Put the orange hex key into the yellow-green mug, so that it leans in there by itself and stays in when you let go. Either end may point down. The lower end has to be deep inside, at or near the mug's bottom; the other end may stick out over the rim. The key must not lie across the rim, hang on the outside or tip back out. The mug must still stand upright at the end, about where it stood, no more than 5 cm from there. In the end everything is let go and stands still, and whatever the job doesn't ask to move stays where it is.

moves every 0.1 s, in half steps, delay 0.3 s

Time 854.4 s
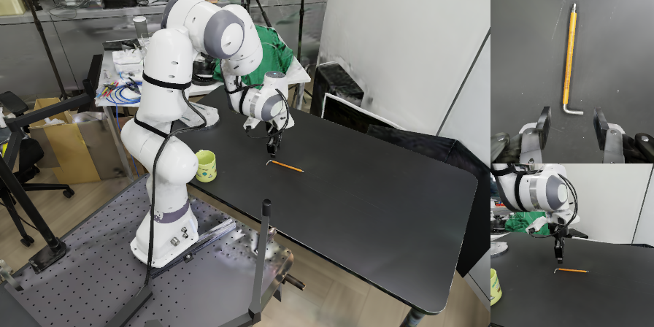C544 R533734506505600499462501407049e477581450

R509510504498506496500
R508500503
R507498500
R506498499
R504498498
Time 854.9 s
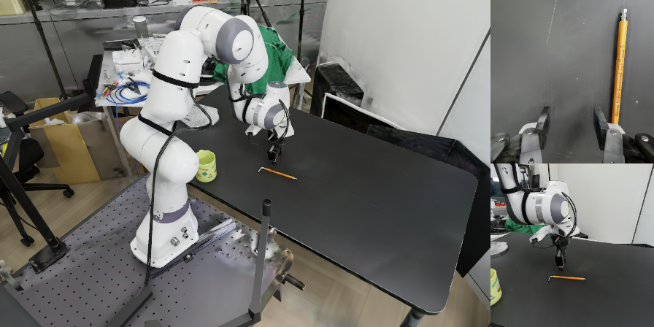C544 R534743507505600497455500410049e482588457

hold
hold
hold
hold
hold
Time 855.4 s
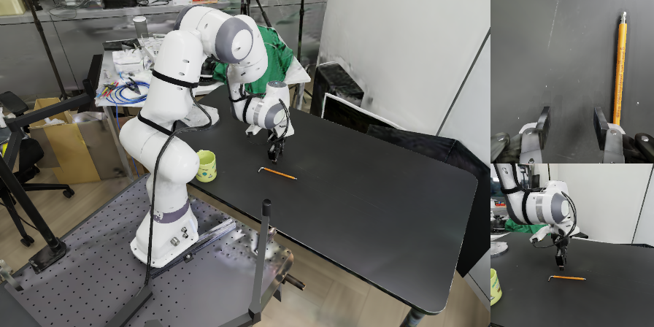C544 R535742507506600497454500411049e481588457

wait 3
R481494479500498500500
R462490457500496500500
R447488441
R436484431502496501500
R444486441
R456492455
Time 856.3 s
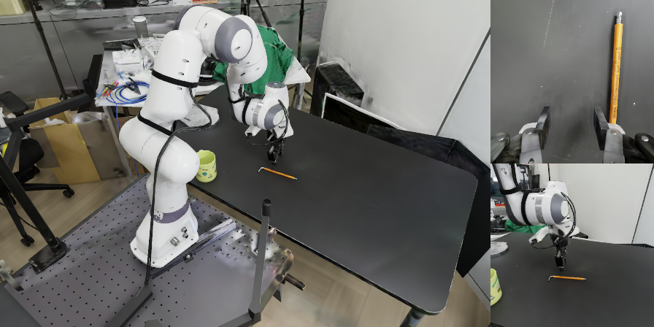C544 R534743505506600496455499411049e481588457

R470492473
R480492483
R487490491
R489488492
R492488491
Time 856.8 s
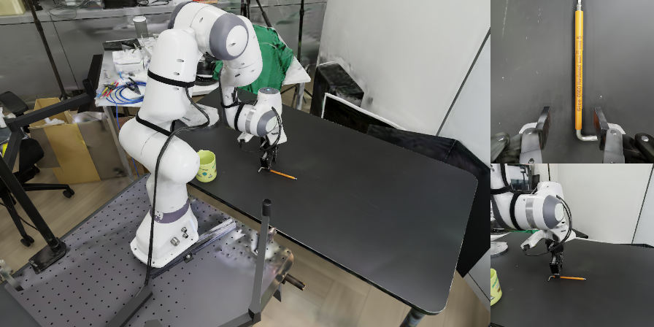C544 R527744498506600496456499410049e479585455

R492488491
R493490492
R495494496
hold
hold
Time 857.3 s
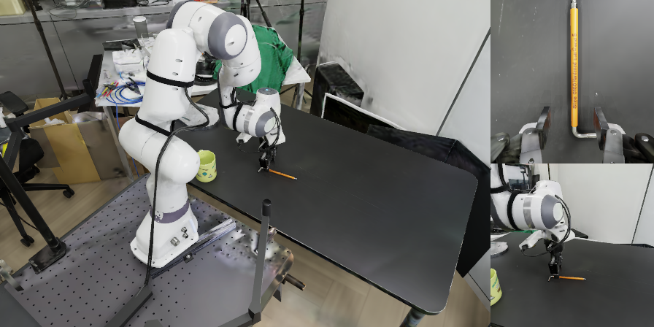C544 R526743497506600497456500410049e478584454

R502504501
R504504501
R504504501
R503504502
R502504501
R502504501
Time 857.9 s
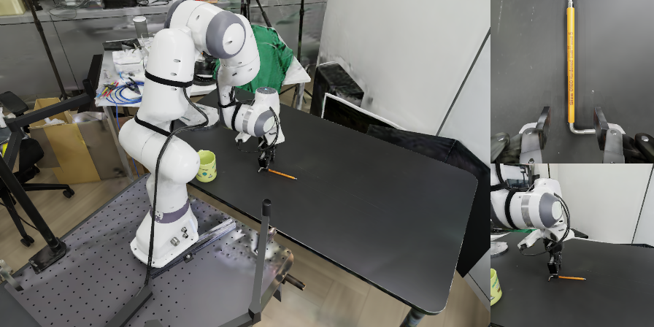C544 R525742497506600497456500410049e477583453

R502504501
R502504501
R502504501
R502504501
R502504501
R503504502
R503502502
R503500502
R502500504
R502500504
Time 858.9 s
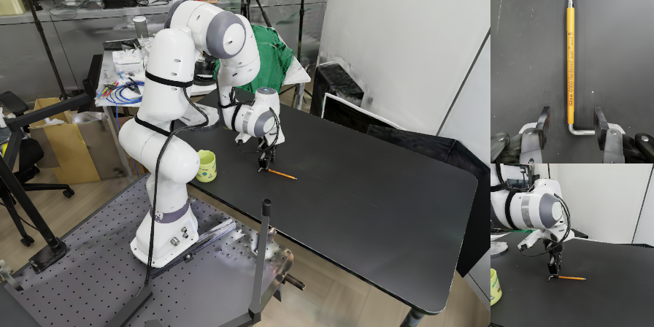C544 R525742496506600497457500410049e477583454

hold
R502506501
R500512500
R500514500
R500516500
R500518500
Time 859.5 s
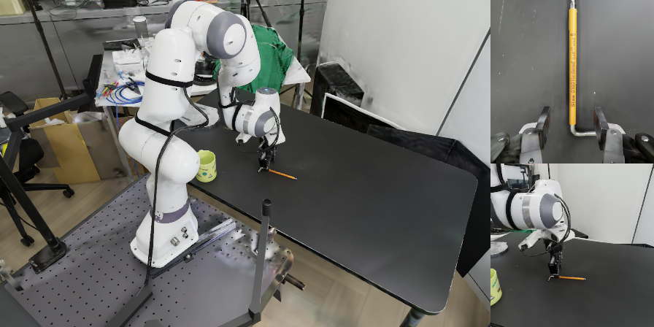C544 R526743497506600497457500410049e478584454

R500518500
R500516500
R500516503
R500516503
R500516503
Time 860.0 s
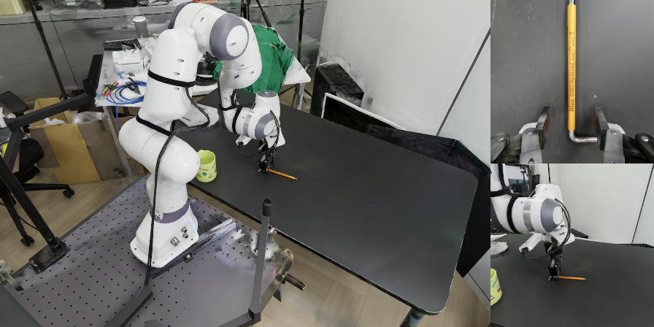C544 R526746496506600497457500410049e479585456

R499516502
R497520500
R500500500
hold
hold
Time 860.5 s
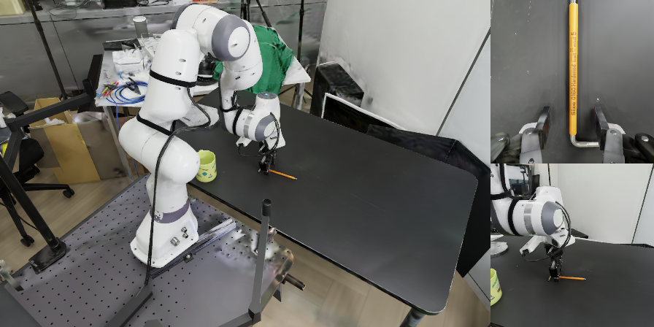C544 R526747497506600497457500410050e480587457

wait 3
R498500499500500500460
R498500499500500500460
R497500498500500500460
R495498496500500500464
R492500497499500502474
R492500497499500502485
